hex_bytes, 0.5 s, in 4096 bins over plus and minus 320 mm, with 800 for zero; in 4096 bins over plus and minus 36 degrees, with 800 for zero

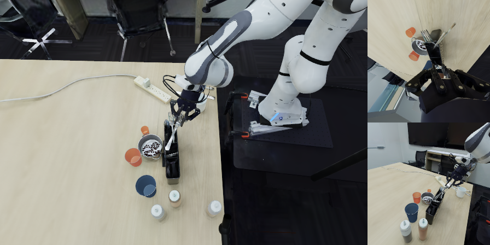R -21 780 443, -35 79 -50, 94 28 -21, 26. Camera 982, 0 87 49, 100 0 0

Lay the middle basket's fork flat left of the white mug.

7FB786692800800800FFD
